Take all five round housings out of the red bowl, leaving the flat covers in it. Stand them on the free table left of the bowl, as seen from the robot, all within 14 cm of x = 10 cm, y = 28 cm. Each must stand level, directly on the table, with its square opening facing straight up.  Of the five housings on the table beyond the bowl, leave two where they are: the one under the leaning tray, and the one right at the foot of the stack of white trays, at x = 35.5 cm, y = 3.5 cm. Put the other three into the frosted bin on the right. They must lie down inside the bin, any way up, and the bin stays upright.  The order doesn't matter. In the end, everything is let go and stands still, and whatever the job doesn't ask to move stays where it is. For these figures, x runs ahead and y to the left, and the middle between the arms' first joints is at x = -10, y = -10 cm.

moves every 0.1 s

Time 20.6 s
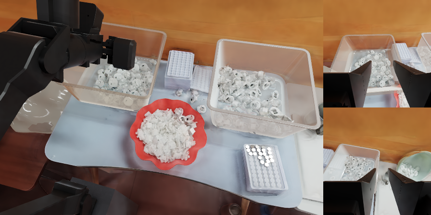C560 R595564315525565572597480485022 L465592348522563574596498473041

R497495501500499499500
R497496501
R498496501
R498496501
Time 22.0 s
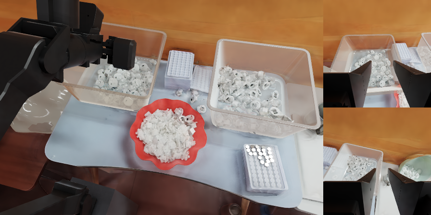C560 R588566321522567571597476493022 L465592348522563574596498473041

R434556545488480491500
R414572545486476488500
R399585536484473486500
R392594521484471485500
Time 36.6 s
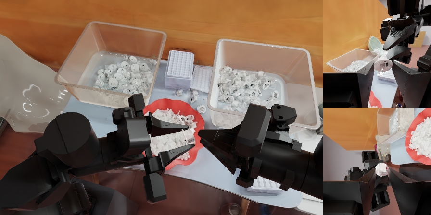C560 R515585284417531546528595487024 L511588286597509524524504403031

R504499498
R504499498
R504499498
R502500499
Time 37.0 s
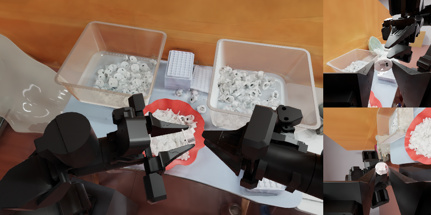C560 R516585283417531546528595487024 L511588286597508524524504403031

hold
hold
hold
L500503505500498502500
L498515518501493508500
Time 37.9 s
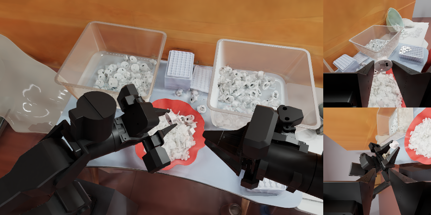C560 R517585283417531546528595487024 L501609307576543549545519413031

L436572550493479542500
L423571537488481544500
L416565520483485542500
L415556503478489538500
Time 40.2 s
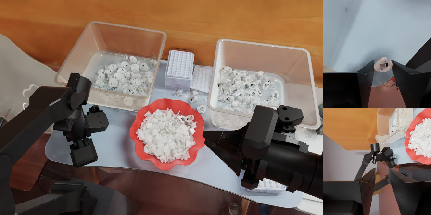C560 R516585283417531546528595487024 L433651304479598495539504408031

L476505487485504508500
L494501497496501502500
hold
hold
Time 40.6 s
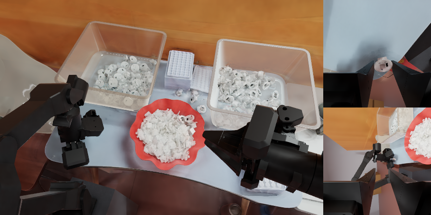C560 R516585283417531546528595487024 L429652302474596487537497407031

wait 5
L500502500
L500503500
L500504499
L500504499
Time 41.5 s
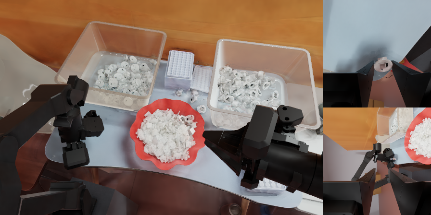C560 R516585283417531546528595487024 L429653302474596487537497407031

L500505500
L500504500
L500504500
L500505499
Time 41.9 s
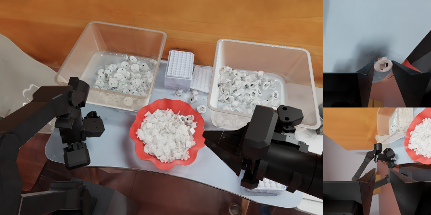C560 R516585283417531546528595487024 L429655302474596487537497407031

L500505500
L500504500
L500504500
L500504499
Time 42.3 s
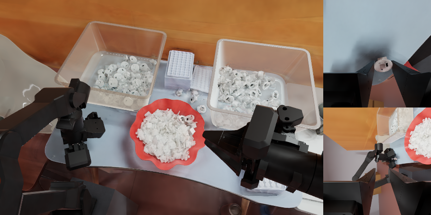C560 R516585283417531546528595487024 L429657302474596487537497407031

L500505499
L500505499
L500500500
L500500500
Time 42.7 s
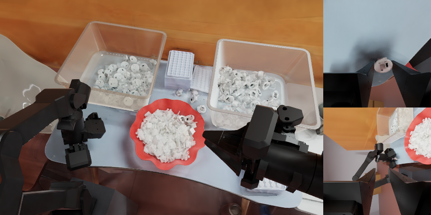C560 R516585283417531546528595487024 L429657302474596487537498407031

hold
hold
L500500500500500500514
L500501499500500500510
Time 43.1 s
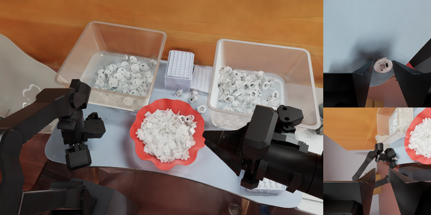C560 R516585283417531546528595487024 L429657303474596487537497407041

hold
hold
hold
hold
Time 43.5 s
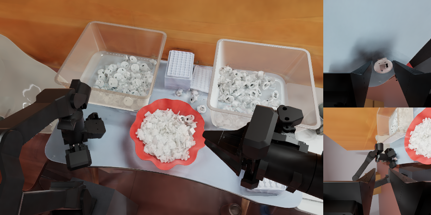C560 R516585283417531546528595487024 L429657302474596487537498407040

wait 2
L501489500
L502478500
L512472501506498497500
L521472501512496495500
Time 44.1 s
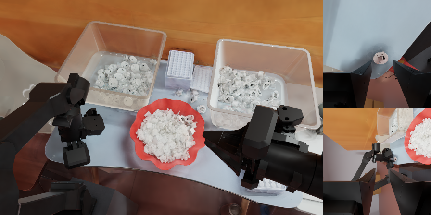C560 R516585283417531546528595487024 L432649303476597491538501408040

L526473501515495494500
L525472500514495494500
L525472500514496494500
L525472500514496494500
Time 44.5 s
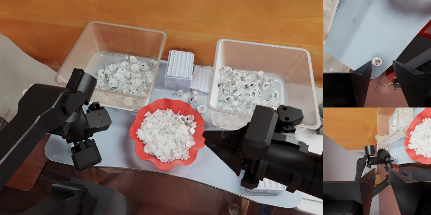C560 R516585283417531546528595487024 L442639303484598509545516412040

L525472501514495494500
L525472501514495494500
L515484500509497497500
L505494500503499499500
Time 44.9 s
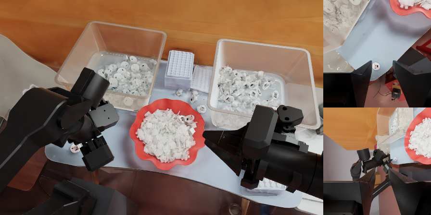C560 R516585283417531546528595487024 L450630303488597523551526418040

L500500500
hold
hold
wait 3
R499505503499502498500
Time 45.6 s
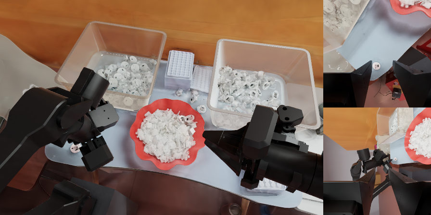C560 R516585283417531546528595487024 L449630303488597523551526418040

R497516514495506495500
R495532527489511489500
R495548537485516484500
R498561540484520480500
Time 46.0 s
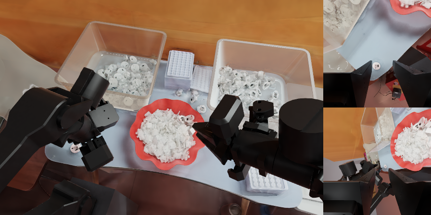C560 R515600294432552552540586467024 L449630303488597523551526418040

R501570540484522476500
R506572536486523473500
R511571530489521472500
R514564523492518473500
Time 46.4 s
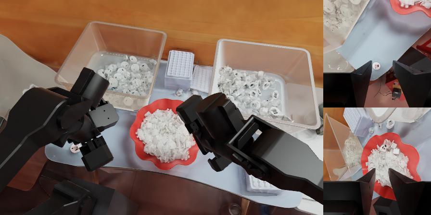C560 R518629307473580554554559440024 L449630303488597523551526418040

R515554517494515476500
R512539511496511481500
R507524505498506489500
R503509502500502495500
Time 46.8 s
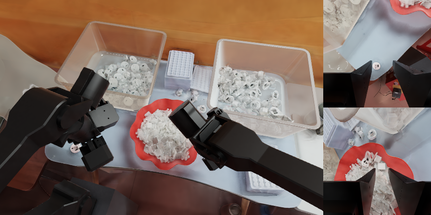C560 R522642311499585552557543430024 L449630303488597523551526418040

R501502501
hold
hold
hold
R499505503500500502500
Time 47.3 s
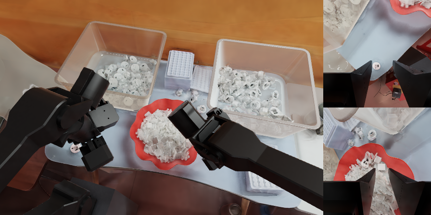C560 R522643311499585552557543430024 L449630303488597523551526418040

R499510505500501503500
R500509504
R500510505
R499511507
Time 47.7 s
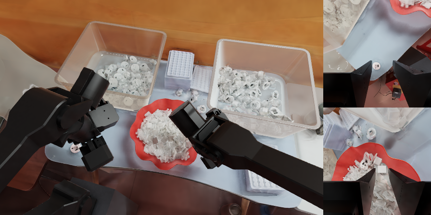C560 R522646313498585553556545430024 L449630303488597523551526418040

R499510507
R500505503500500501495
R500501501500500501495
R500500500499500500495
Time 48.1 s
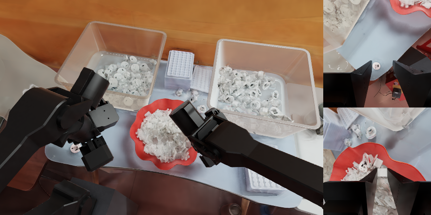C560 R522649314497585552555545430018 L449630303488597523551526418040

R500500499500500500495
R500500500500500500495
R500501500500500500495
R500500500500500500495
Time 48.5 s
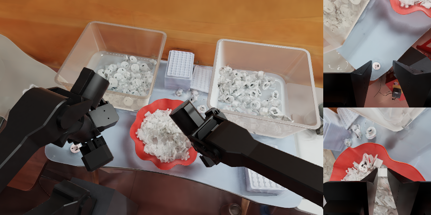C560 R522649314497585552555545430015 L449630303488597523551526418040

R500501499500500500495
R504489497500500500507
R506477494
R500472489502503506500
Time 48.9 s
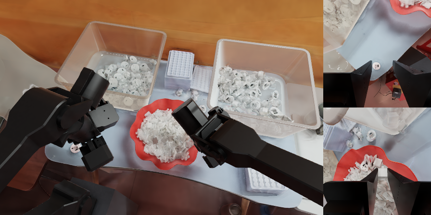C560 R523644313497585552555545430015 L449630303488597523551526418040

R494473485504507512500
R490476481505508515500
R490476482506508515500
R494485490504505509500
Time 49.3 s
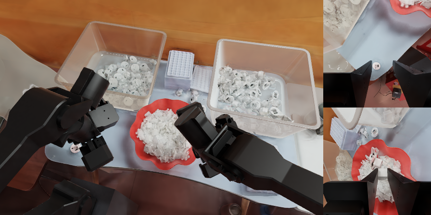C560 R520635306489581558540557428015 L449630303488597523551526418040

R498495497501502503500
hold
hold
hold
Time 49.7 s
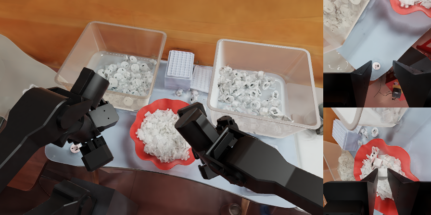C560 R519634306488580559537559428015 L449630303488597523551526418040

hold
R499498500501499501500
R497494499502496503500
R496489498504493505500
R492483496507489508500
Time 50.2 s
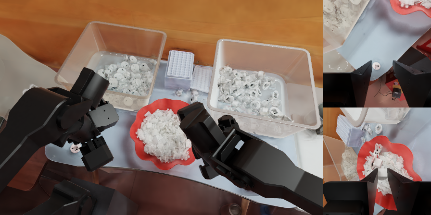C560 R518631305479577561538564433015 L449630303488597523551526418040

R491477493510486510500
R491471491512484512500
R492466488515482512500
R493462484519480512500
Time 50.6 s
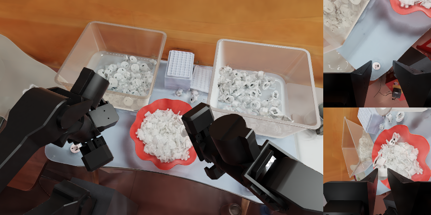C560 R514619301453559566539581456015 L449630303488597523551526418040

R496458481522480512500
R499457477524480512500
R502457473526481511500
R506459470528483509500
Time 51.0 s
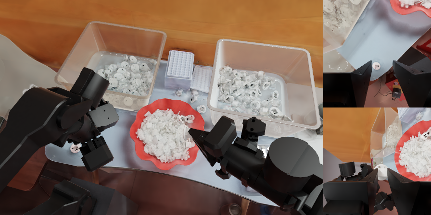C560 R514601292427527563532595496015 L449630303488597523551526418040

R509463468528485508500
R511467468527488508500
R511473470524490507500
R510479475520492505500
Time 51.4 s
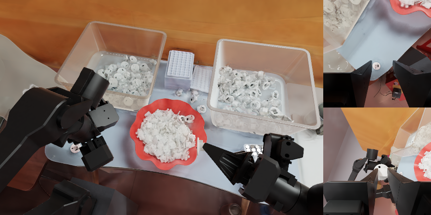C560 R517588280416497555519592535015 L449630303488597523551526418040

R509484481516495503500
R505491487509497502500
R503497495504499501500
hold
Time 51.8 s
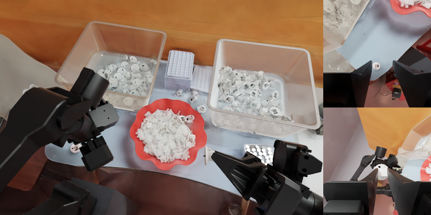C560 R519585276414489550516587546015 L449630303488597523551526418040

hold
hold
hold
L504499502501501499500
L515497506505505495500
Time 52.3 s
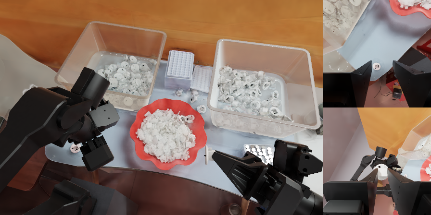C560 R519585276414488550515587546015 L451630304489596525550527417040

L530493511510511489500
L546488513514516484500
L560481510516521479500
L570473503517526476500
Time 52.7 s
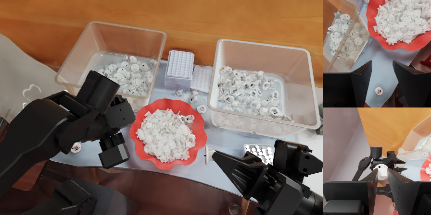C560 R519585276414488550515587546015 L470625308520589542537533413040

L575464492517530473500
L576455479517532471500
L571448466517533470500
L561444456515533471500
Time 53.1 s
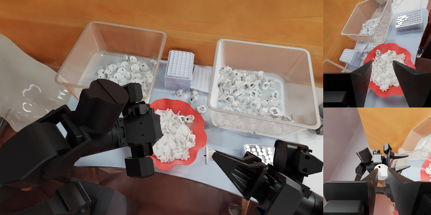C560 R519585276414488550515587546015 L500607299570560539513543411040

L548445449513532473500
L534450448511529475500
L522457451509525479500
L512467462506518485500
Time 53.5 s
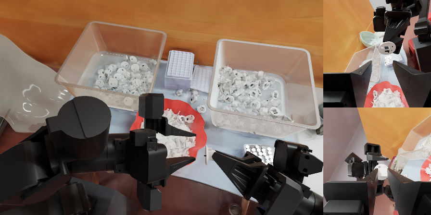C560 R519585276414488550515587546015 L513589282594530516497553415040

L505481476504511491500
L501493490502505496500
L500499498
hold
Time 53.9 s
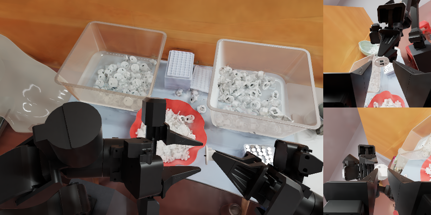C560 R519585276414488550515587546015 L514584276597522507493556418040

hold
hold
L502502500
L504502501
L505502502
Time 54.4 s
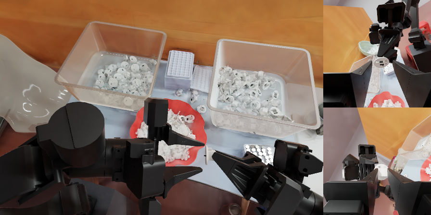C560 R519585276414488550515587546015 L515584276597522507493556418040

L505502502
L504502501
L504502501
L504502502
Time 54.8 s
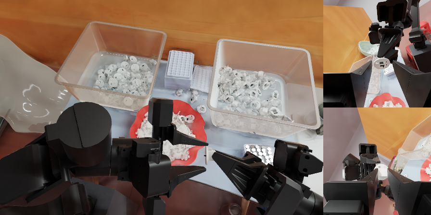C560 R519585276414488550515587546015 L517585276597522506492557418040

L504502502
L504502501
L505502501
L504502502
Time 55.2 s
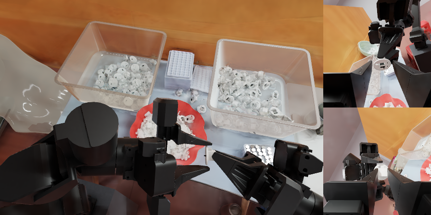C560 R519585276414488550515587546015 L519586276597522506492557418040

L504502502
L504502501
L503502501499499500495
L501500500500499500495
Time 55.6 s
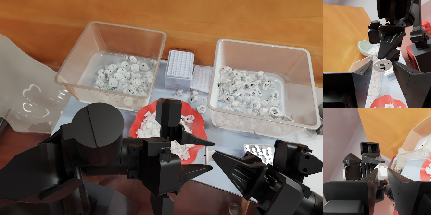C560 R519585276414489550515587546015 L520587277597522507493557418035

L500500500500500500495
L500500501500500500495
L500500501500500500495
hold
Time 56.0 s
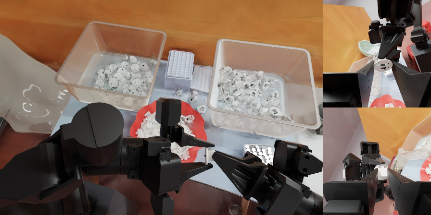C560 R519585276414489550515587546015 L520586277597522507493556418031

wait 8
R500500500500500500514
R500500500500500500510
hold
hold
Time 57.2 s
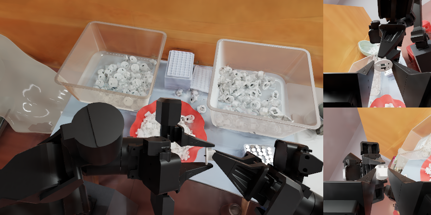C560 R519585276414489550515587546023 L520586277597522507493556418031

hold
hold
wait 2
R502501498
R504501497
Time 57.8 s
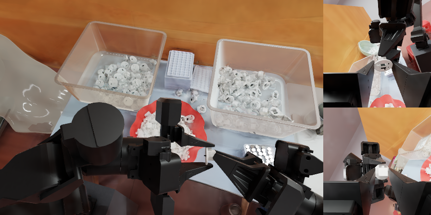C560 R520585276414488550515587547024 L520587277597522507493556418031

R505502497
R505501497
R505502498
R504502498
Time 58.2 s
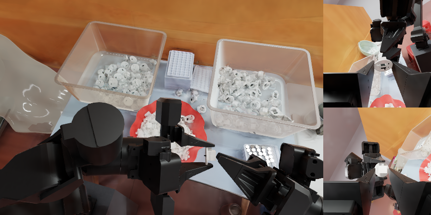C560 R522585275414488550515587547024 L520587277597522507493556418031

R504502498
R504502497
R504502497
R503502498
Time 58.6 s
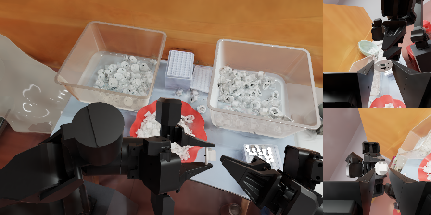C560 R523585274414488550515587547024 L520587277597522507493556418031

R504501498
R504502497
R504502497
R503502498
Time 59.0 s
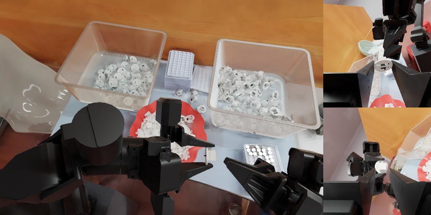C560 R525586273414488550515587547024 L520587277597522507493556418031

R502502499
hold
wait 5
L499503504500498501500
L495513515502495506500
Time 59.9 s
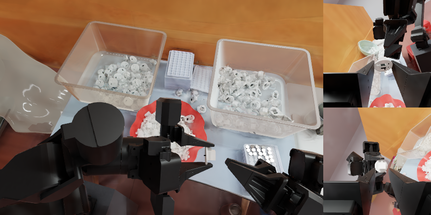C560 R525586273414488550515587546024 L520587277597522507493556418031

L489526531504489513500
L479539543505485520500
L468547551505482524500
L455553553504481529500
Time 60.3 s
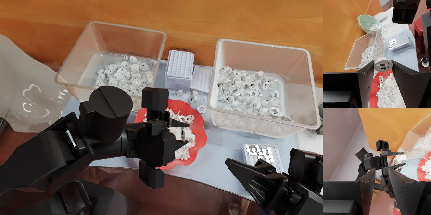C560 R525586273414488550515587546024 L509603296583548530494560420031

L443555548501482532500
L432555538497483533500
L427551525493485532500
L427545511489488530500
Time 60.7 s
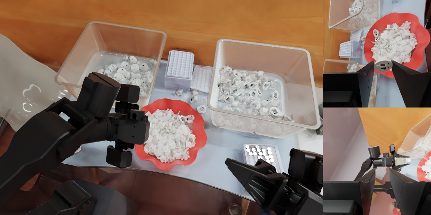C560 R525586273414488550515587546024 L482624309546579540486551415031

L431538498486490526500
L440529490485492521500
L452522485486495517500
L466514486489497511500
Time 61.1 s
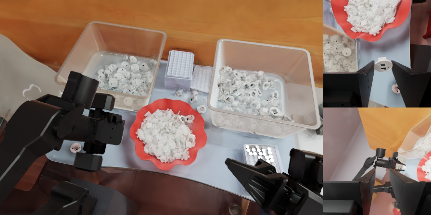C560 R525586273414488550515587546024 L460634305519595526483529406031

L480508490493498506500
L492503495497499502500
L498501498
hold
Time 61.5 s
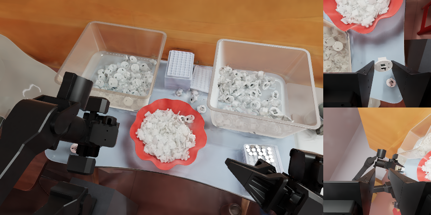C560 R525586273414488550515587546024 L456635303515596522484525405031

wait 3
L492504505499497503500
L470516514495489511500
L443529519491481519500
L422537514486476524500
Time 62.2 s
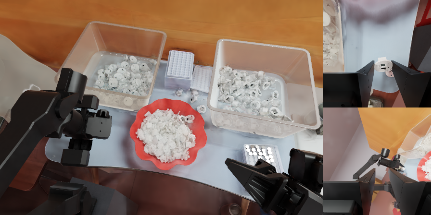C560 R525586273414488550515587546024 L441643308495599514498514401031

L417538500483476524500
L427532489483479519500
L453521487488487512500
L480509493494495505500
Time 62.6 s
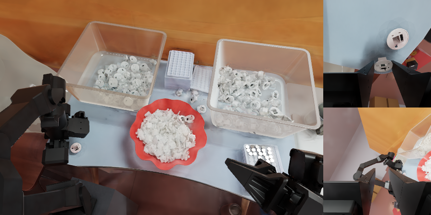C560 R525586273414488550515587546024 L417654305471595492519497402031

L496502499
hold
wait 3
L500502500
L500504500
